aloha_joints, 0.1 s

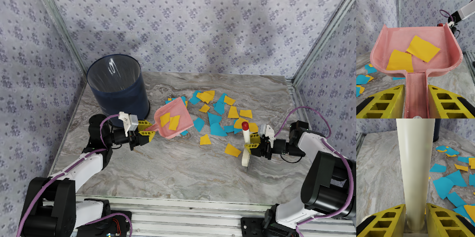R joints -18 92 51 -51 -68 -91, 286 -234 126, 27 88 -38, 95 -31 -3, 23. L joints -3 73 27 32 68 8, 285 141 199, 34 -94 -10, -93 -35 9, 25. Camera -105 16 884, 55 3 -84, 5 -100 -1
[-0.060, 1.273, 0.472, 0.565, 1.181, 0.132, 0.27, -0.312, 1.609, 0.894, -0.887, -1.187, -1.581, 0.25]

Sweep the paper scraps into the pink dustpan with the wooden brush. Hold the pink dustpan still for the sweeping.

[-0.075, 1.202, 0.555, 0.331, 1.223, 0.322, 0.00, -0.325, 1.588, 0.901, -0.949, -1.248, -1.627, 0.00]
